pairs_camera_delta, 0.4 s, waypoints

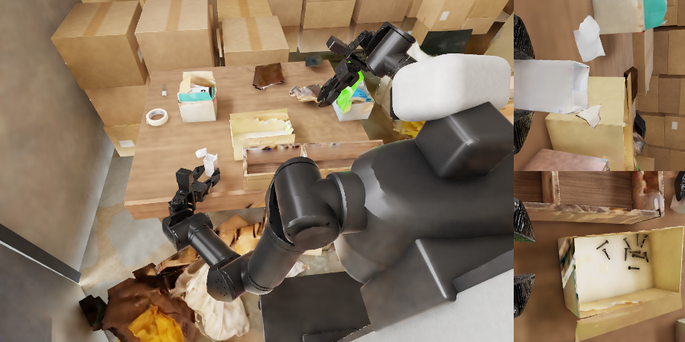R 242 -262 1027, -50 54 68, -2 -79 62, 30. L -180 -11 1080, 31 -59 74, 95 24 -21, 45. Camera 1687, 0 -62 -79

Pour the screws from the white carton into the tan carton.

R: position x=+0 y=+0 z=+0 rotation rx=+0.0 ry=+0.1 rz=+0.0 grip=+1 | L: position x=+37 y=-89 z=-62 rotation rx=+3.6 ry=-1.1 rz=-5.1 grip=-7
